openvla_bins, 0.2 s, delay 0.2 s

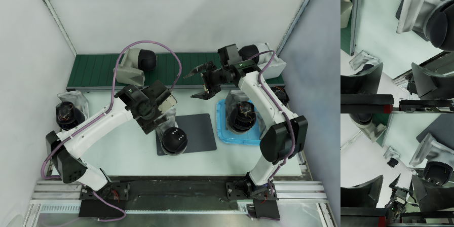R 84 -110 859, -64 9 76, 37 91 20, 76. L -108 25 844, 2 12 99, 57 81 -11, 75. Camera 951, -2 -51 -86

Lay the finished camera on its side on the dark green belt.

120 136 130 115 137 127 225 108 120 134 124 116 135 224
